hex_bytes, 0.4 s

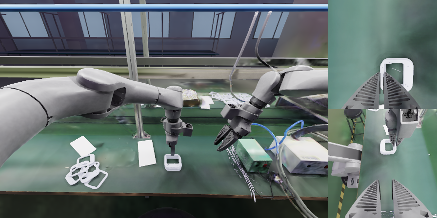R 260 467 454, -41 91 -1, -1 0 100, 33. L 49 593 518, 2 100 4, -2 4 -100, 8. Base. Camera 627, 0 50 86, 100 0 0

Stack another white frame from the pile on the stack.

800800800800800800B998108238167EF8067ECFFF800800800
